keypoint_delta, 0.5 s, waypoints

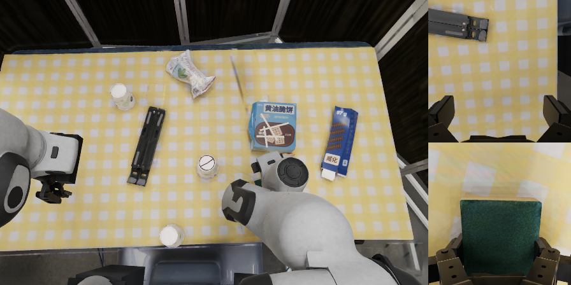R 173 995 133, 0 100 0, 94 0 33, 59. L -334 711 137, 1 100 -2, -5 -2 -100, 85. Camera 1012, 0 96 29, 100 0 0

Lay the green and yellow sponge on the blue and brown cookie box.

R500465498538499512462500485
